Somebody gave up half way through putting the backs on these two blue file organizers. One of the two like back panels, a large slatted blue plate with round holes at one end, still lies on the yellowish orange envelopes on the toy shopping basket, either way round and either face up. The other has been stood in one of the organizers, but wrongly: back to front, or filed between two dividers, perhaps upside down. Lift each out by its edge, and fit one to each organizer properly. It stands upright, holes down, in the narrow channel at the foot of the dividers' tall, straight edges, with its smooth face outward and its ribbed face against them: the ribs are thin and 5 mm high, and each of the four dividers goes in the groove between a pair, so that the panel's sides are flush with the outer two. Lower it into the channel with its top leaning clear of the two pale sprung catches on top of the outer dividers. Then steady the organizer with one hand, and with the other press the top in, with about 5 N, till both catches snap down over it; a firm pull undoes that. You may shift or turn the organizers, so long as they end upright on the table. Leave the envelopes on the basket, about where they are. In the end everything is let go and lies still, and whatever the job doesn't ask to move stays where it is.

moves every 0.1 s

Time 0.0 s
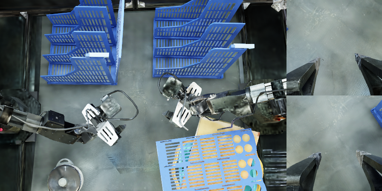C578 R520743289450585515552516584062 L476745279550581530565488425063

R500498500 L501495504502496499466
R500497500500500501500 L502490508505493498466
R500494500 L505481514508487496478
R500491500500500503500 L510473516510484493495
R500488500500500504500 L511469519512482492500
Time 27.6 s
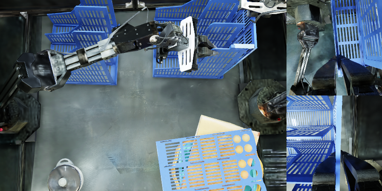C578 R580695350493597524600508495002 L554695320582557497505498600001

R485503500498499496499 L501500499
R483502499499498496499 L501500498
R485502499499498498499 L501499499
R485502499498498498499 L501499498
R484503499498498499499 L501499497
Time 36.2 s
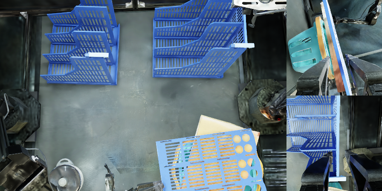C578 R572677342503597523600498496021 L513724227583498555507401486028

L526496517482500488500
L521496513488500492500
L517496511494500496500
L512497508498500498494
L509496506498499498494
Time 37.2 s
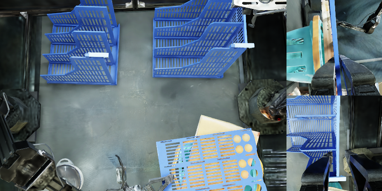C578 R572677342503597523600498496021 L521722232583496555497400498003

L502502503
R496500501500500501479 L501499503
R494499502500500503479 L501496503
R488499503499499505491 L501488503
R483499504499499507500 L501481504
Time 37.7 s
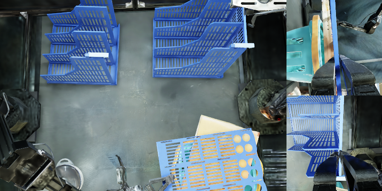C578 R569678342499598522600501497000 L521721231583498555498400498003

R481498505500499509500 L500474505500500500498
R482498506500499509500 L499468506500501499499
R484497507500500508500 L499468507
R487497506500500506500 L498470506
R488497505500500505500 L498470504499501497499
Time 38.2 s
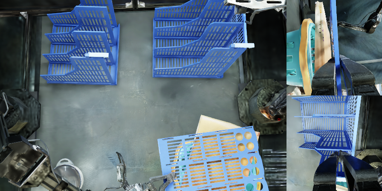C578 R563678343490597520599511499000 L521716233584500555502400498002

R490498505500500505500 L497471502499502497499
R491497505500500504500 L497473501500501497499
R493497504501500504500 L498475502500501497499
R493497505501500504500 L498475503499501497499
R493497504501500504500 L497474503499501496499
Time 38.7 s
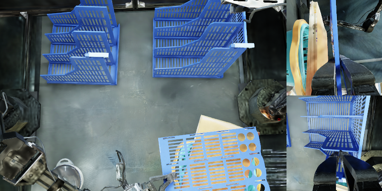C578 R560678344485597520599516499000 L521711234585501553502400499002

R494498504500501503500 L498477503500500496499
R496498503 L497480501500500496499
R498498503 L498482501500500496499
R499498503 L498482501500500496499
R499497503 L498482501500500496499
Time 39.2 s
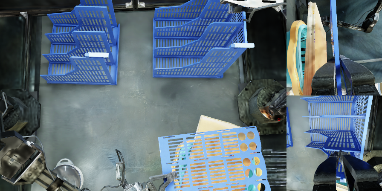C578 R560678344484597520599517499000 L521710234585501553502400499002

R498498503 L498483501500500497499
R498498503 L498486501
R499498502 L499492500
R500498501 L499496500
hold
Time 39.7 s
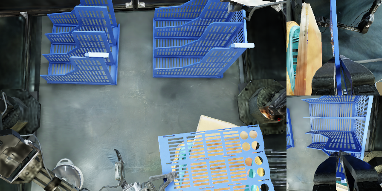C578 R559677344483596520598518498000 L521706235585499553499400499002

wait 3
R491501502500499504500 L497491510500505501499
R483501503499498507500 L495481521500510502499
R478501504499498510500 L495474531499513503499
R483502504499499508500 L498482528499509503499
R484502503499499508500 L496486528499510503499
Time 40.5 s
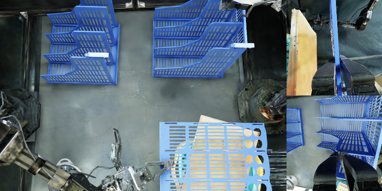C578 R553677346473594519596527500000 L519697243590501543502400499002

R482504503499498508500 L494489528499513504499
R480505502498498508500 L492487532499515505499
R480507503498498508500 L492488537499514505499
R481507502498498508500 L490491537499514506499
R482507502498498508500 L490493535500514506499
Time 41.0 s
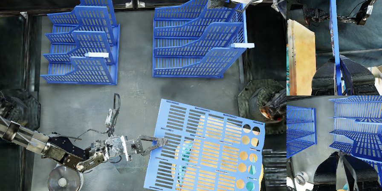C578 R545677347461590517592540500000 L514690257597507523508400499002

R481507501498497508500 L489494534500514507499
R481507502498497508500 L489495534500514508499
R480507502498498508500 L488495534500513510499
R480507502498498508500 L487495534500511512499
R480507502498498508500 L486497533499511513499
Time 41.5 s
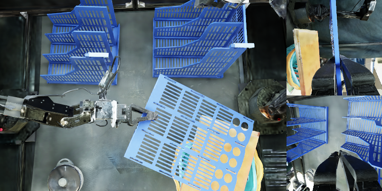C578 R535678349448584514585553501000 L507682274598519502519402496002

R480507502498497508500 L486495532499509514499
R479506501499497509500 L486494533500508515499
R479507501498498509500 L486490532500506517499
R478507501498498509500 L485487532501504518499
R477507501498497509500 L484487532502503521499
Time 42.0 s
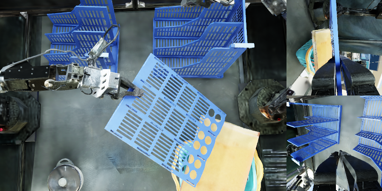C578 R526680351436576511577564501000 L497678288590543492542410492002

R475507501499497510500 L483488532502502523499
R476507500498498510500 L484491530502500524499
R476506499498498510500 L486495527501499524499
R477507498498497509500 L490502523501499525499
R477507497499497509500 L491505522502499525499
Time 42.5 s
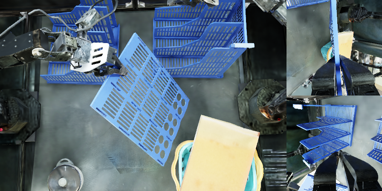C578 R516681353426566509567575500000 L487673300570571495570430487002

R477507497499497509500 L493507522502498525499
R478508496498498509500 L495508521503498525499
R478508495498498509500 L497511523504497524499
R479508496498498509500 L498511524504497524499
R479509496499498509500 L501513529506496523499
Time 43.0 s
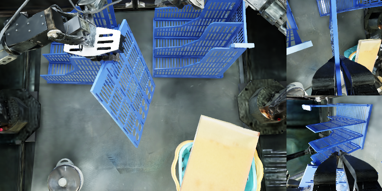C578 R507684355417556507556583499000 L482674310541591504590460485002

R479509495499498509500 L503514533508495522499
R479508495498498509500 L507515537511494520499
R479508494498498509500 L510516540512494518499
R481508495498499508500 L511517541513495515499
R482507494499499508500 L510516541513495513499
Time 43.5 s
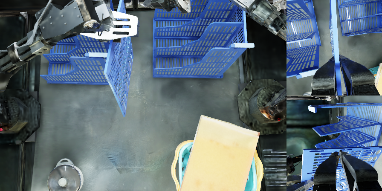C578 R499687355411544506544590498000 L482677327516596525598487487002

R488504493499498505500 L508512527508497508499
R490504493499498504500 L506512525507497507499
R490504493499499504500 L506512524507497507499
R490504493499499504500 L506513526507497507499
R493502492500498503500 L505511517504498505499
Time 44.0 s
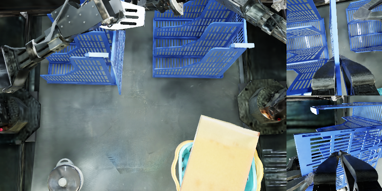C578 R495688356408539506539592496000 L483679338506593538599498489002

R494503491500498502500 L504511515503498505499
R495502492 L504510513503498504499
R494503492500498502500 L505510514503498504499
R495503492 L504510513502498504499
R495502492 L504510511502499503499
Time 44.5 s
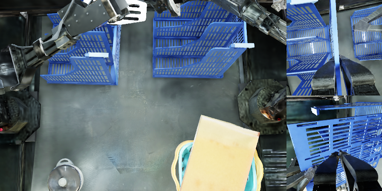C578 R494689356407536506536593496000 L482680343501590543600503491002

R496502492500498501500 L504510510502499503499
R495501491500498502500 L504510510502499503499
R495501491 L504512510501498504499
R497501491 L505510507
R498502491 L505509503
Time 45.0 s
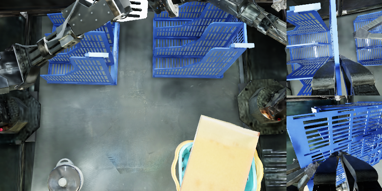C578 R492689356406535506535594495000 L482680347498589546599506492002

R498501492 L504508501
R499501492 L504508501
R499500491 L505508500
R499499492 L505508500
R499498495 L503506500
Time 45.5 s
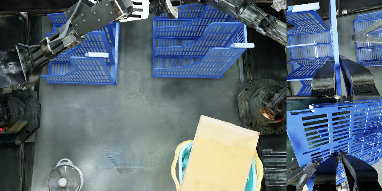C578 R492690355407535505535594496000 L483681347497589546599507492002

R500497497 L502504501
R501496499 L501503500
R501497499
R501497500
hold
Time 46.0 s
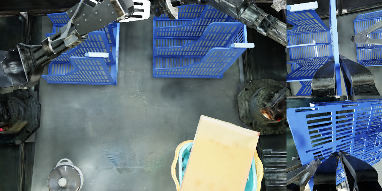C578 R492690354406535505535594496000 L483682347497589545599507492002

hold
hold
hold
hold
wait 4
L498504500
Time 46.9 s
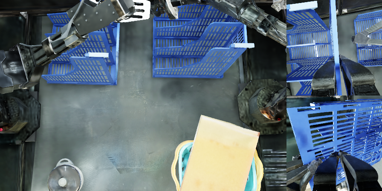C578 R492690354406535504535594496000 L483683347496589545599508493002

L496509500499500500499
L495510500
L495510500
L496510500
L497510500
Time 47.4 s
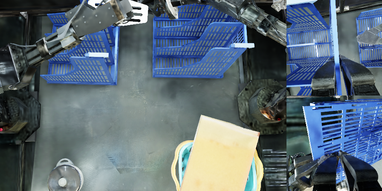C578 R492690354406535504535594496000 L482689347496590544599508493002

L498511499
L498509500
L498506500
L499505500
L499505500
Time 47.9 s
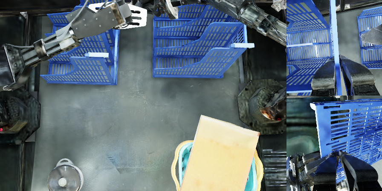C578 R492690354406535504535594496000 L481693347496590544599508492002

L499506499
L499505499
L499502500
hold
hold
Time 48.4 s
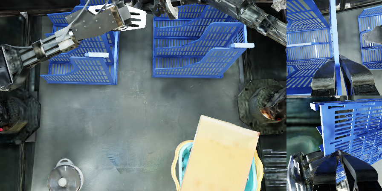C578 R492690354406535504535594496000 L481695347496590544599508492002

hold
hold
L500500500500500500521
L500500500500500500521
L500500500500500500515
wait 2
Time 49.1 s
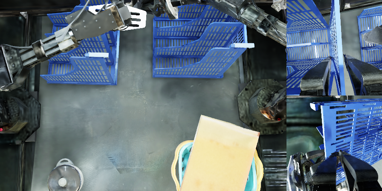C578 R492690354406535504535594496000 L481695347497589545599508492021

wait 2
L500495497
L500491495
L503477489
L507465484
L504454475500510500500
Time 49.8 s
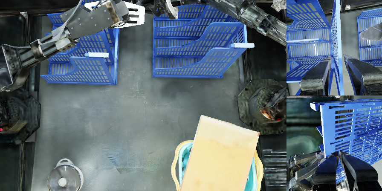C578 R492690354406535504535594496000 L480686344497590544600507493021

L501449469499519501500
L496459476498523500500
L493473485498523499500
L490483493498523498500
L488491498498523499500
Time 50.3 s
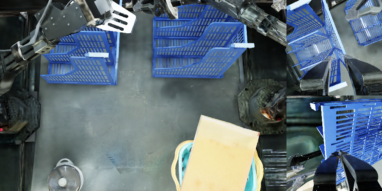C578 R492690354406535504535594496000 L477672337511591540591506460021

L487497500498523500507
L486500500498522500507
L486503500499522499500
L486505500499523499500
L485507500499523499500
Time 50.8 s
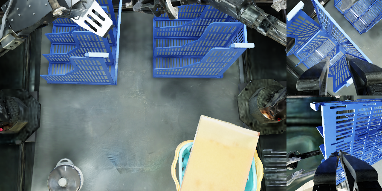C578 R492690354406535504535594496000 L470671337525591532572505431028

L485509501498523499500
L485510501498523498500
L485512501498523498500
L485513500499522498500
L485514499499522498500
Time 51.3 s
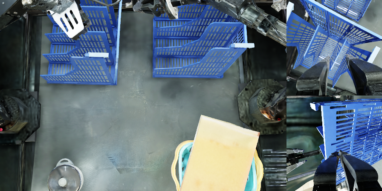C578 R492690354406535504535594496000 L461674337536591520544503410028

L485515499499523498500
L485515500499523498500
L486516499499521498500
L489514498498518497500
L492513498498515498500
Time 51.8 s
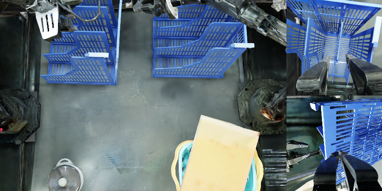C578 R492690354406535504535594496000 L452678337544590508513503401028

L498510500498509499500
L500509499498507499500
L500509499498508499500
L498510499498509499500
L497509500498508499500
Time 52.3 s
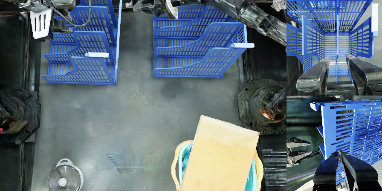C578 R492690354406535504535594496000 L449680337546589503501503400028

L497509499498508499500
L498509499498508499500
L501508500498505500500
L504506500497503500500
L505506499497502500500
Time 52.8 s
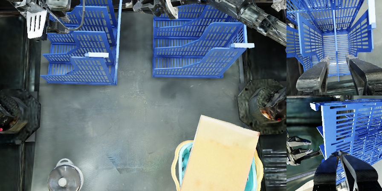C578 R492690354406535504535594496000 L447681336547588500495503400028

L505506500
L505506500
L505505501
L504506501
L503504501
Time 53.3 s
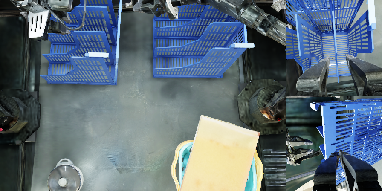C578 R492690354406535504535594496000 L448682336547588498493501400028

L502502500
hold
hold
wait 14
R498501497 L505510499
R496500495 L511520499
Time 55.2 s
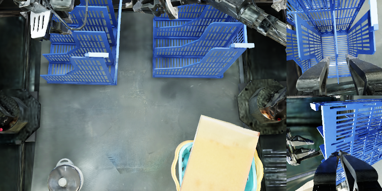C578 R492690354406535505535594496000 L449684337547588497494500400028

R494502493 L513525499
R492503491 L514525498
R492503490 L511519499
R493503491 L509516499
R493505491 L505509499500500500489
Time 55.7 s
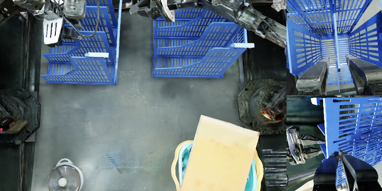C578 R489689351406534505534594497000 L454693336547588497493501400026

R493505491 L502505499500500500489
R494505491 L501502500500500500477
R494506491 L501501500500500500482
R490506494 L501501500500500500494
R485507496 L501501500
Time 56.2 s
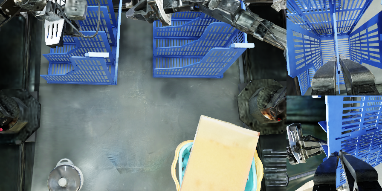C578 R486689349406534505534594497000 L454694336547588497493501400002

R480507499 L500501500
R478505500
R479504500
R480505500
R482504498500499500500 L501501500
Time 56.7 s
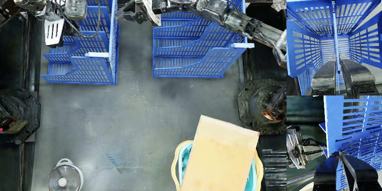C578 R478690348406534505534594496000 L454694336547588497493501400002

R484505497 L501501499
R487503496 L502501499
R488504495 L502501499
R489503494500498499500 L502501498
R488504492 L503501498
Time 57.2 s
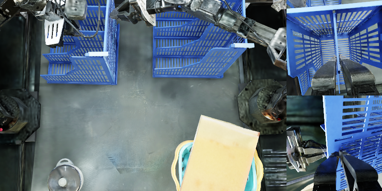C578 R475690348406534504534594496000 L454694336547588498494501400002

R488504492 L503501497500502500499
R488504492 L503500497
R492503494 L503501497
R493503496 L503500498
R493504495 L503500497
